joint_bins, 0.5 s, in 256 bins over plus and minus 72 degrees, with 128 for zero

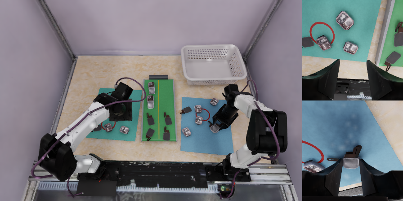R joints -3 92 52 -48 0 41, 238 -296 21, 2 0 -100, -71 -71 -1, 37. L joints -29 75 59 -54 -11 -29, 234 192 119, 37 1 -93, 3 -100 0, 55. Camera -157 25 954, 51 3 -86, 1 -100 -3

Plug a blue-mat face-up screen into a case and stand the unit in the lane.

128 127 128 127 128 128 50 128 128 128 128 128 128 160
